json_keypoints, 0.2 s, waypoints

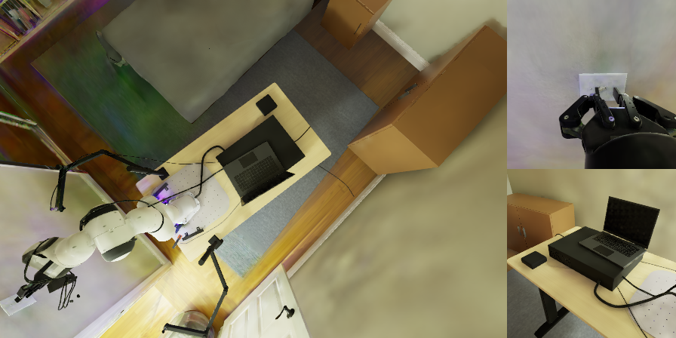R -59 -660 359, 16 -99 2, -1 1 100, 35. Camera 194 489 1452, -8 6 -99, 60 80 0
{"arm": {"points": [-77.9, -541.7, 357.6, -59.1, -660.6, 332.1, -59.4, -659.8, 386.7]}}

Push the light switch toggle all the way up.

{"arm": {"points": [-74.2, -559.6, 354.4, -56.1, -678.2, 327.2, -56.1, -678.2, 382.0]}}
